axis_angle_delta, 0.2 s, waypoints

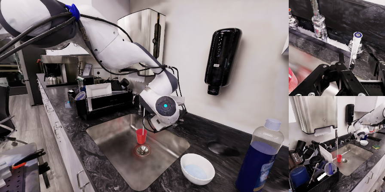R 797 -174 80, 74 36 -57, 44 -90 1, 40. Camera 233 -516 420, 66 69 -29, 73 -68 4

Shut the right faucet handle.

position: 0.7 -3.8 0.2; rotation: 0.13 0.12 0.98 3.0; gripper: 4.0
